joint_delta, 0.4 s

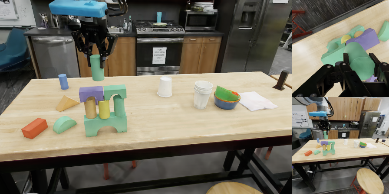R joints -14 1 -16 -102 0 101 -19, 487 -280 281, -3 1 -100, 19 98 1, 37. Camera -56 -476 487, 87 7 -50, 9 -100 3

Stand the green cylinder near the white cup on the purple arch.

R509471510447494544516463
